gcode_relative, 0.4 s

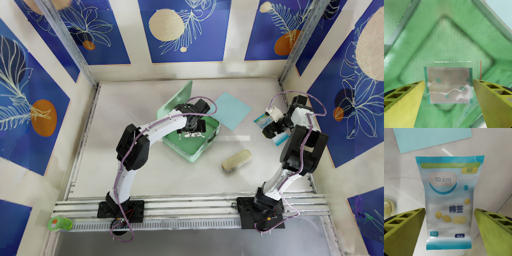R 353 -420 72, 30 18 -94, 57 -82 2, 84. L 360 -15 80, 32 -3 -95, 1 -100 3, 83. Camera -154 -23 971, 50 1 -86, -3 -100 -2

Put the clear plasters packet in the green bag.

T1 G91 G1 X0.0 Y0.0 Z0.0 A0.0 B0.0 C0.0 S43.2
T2 G91 G1 X-6.8 Y6.7 Z-34.4 A1.5 B1.4 C-0.1 S43.2
